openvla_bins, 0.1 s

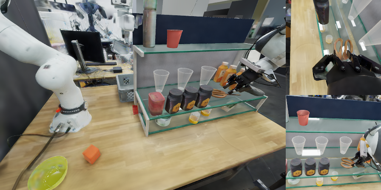R 548 -33 718, -60 61 52, -3 -67 75, 50. Camera 537, 3 -84 -55

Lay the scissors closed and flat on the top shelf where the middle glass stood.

128 127 131 128 129 131 143
